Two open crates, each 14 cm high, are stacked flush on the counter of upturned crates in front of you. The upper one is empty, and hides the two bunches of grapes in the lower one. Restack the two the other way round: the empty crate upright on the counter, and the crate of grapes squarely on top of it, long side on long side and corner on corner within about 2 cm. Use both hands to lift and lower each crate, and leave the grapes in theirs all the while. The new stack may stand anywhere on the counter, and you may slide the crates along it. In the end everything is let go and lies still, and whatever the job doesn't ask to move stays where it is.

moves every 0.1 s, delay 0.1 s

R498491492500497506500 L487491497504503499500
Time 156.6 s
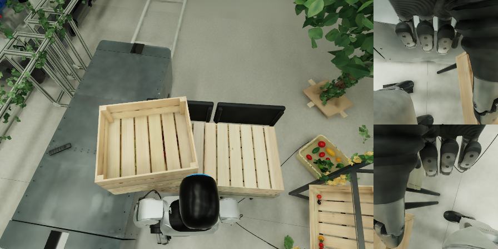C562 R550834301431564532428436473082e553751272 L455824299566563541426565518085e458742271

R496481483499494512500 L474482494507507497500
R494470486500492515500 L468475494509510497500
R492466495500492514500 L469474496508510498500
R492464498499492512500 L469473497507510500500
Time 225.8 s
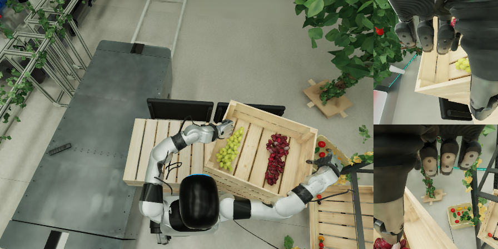C562 R643710325487587548414514451079e588695276 L541711360487581557599511507079e483687320

hold
hold
hold
hold
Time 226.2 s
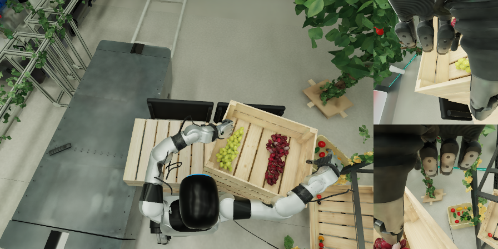C562 R643710325487587548414514451079e588695276 L541711360487581557599511507079e483687320

done
